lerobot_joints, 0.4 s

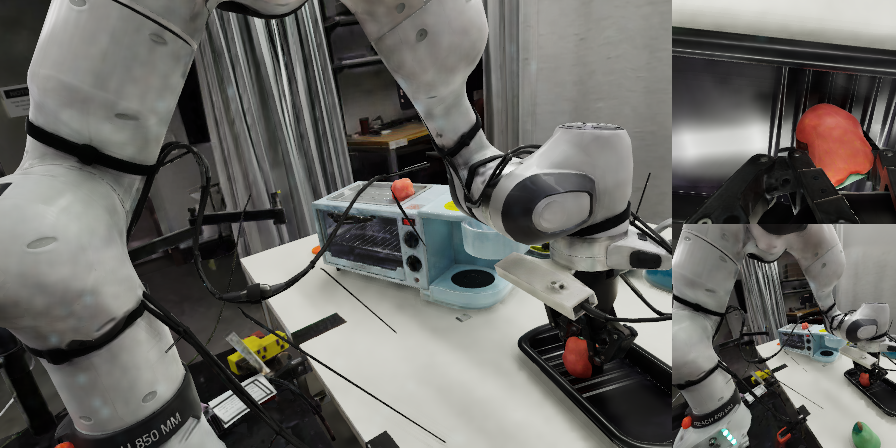R joints -7 35 -5 -119 7 155 -6, 565 -124 22, 1 0 -100, 19 98 0, 39. Camera 86 -431 467, 37 87 -33, 88 -44 -18
{"j1.pos": -7.4, "j2.pos": 35.0, "j3.pos": -4.6, "j4.pos": -119.0, "j5.pos": 7.2, "j6.pos": 154.6, "j7.pos": -6.5, "grip.pos": 44}

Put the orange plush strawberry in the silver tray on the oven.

{"j1.pos": -5.2, "j2.pos": 19.8, "j3.pos": -6.0, "j4.pos": -122.5, "j5.pos": 4.0, "j6.pos": 142.7, "j7.pos": -3.1, "grip.pos": 0}
